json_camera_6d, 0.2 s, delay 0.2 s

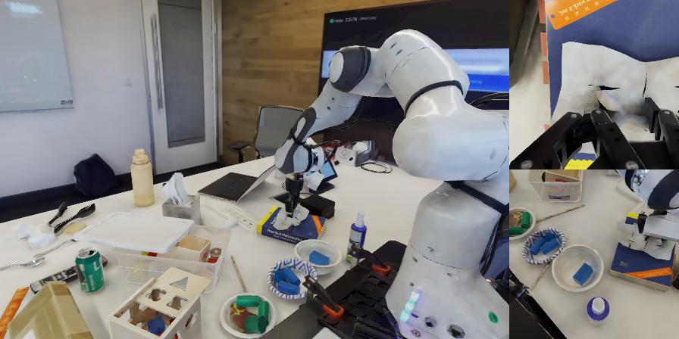R 151 184 1216, -2 95 32, -39 29 -88, 40. Camera 644, 3 -94 -34
{"arm": {"position": [0.151, 0.184, 1.216], "rotation": [0.921, 0.147, -0.360, -0.388, 0.289, -0.876], "gripper": 0.040}}

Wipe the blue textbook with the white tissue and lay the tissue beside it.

{"arm": {"position": [0.095, 0.176, 1.246], "rotation": [0.908, 0.169, -0.384, -0.418, 0.293, -0.860], "gripper": 0.000}}
